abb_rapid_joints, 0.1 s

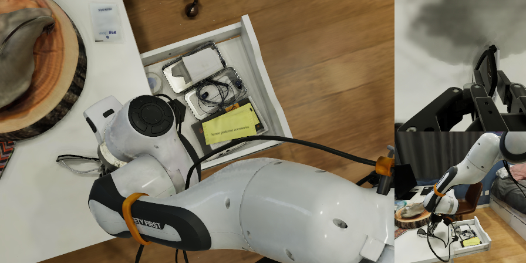R joints 30 44 7 -101 37 158 -50, 553 449 34, 4 42 -91, -79 57 23, 21. Camera 426 294 1004, 9 -5 -99, -51 -86 0
MoveAbsJ [30.1,44.2,7.2,-101.2,36.8,158.1,-49.5], vmax, fine, tool0;
g_MoveTo 21.4;

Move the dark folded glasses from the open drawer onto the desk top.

MoveAbsJ [32.0,45.3,5.7,-99.8,35.6,158.7,-47.5], vmax, fine, tool0;
g_MoveTo 0.0;
